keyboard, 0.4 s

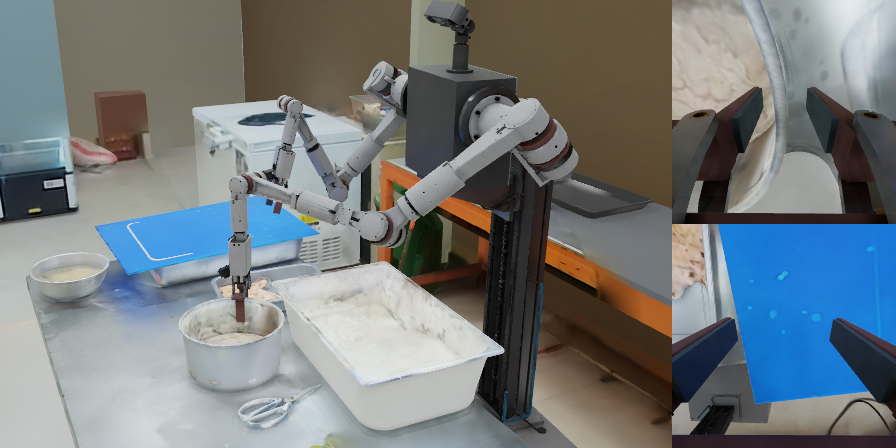R -194 735 2143, -23 97 -11, -34 3 94, 78. L -229 828 1633, 0 99 -10, 5 10 99, 40. Camera 915, 0 34 94, 100 0 0

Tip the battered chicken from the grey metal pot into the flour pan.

L> d1 f1 w1 x40
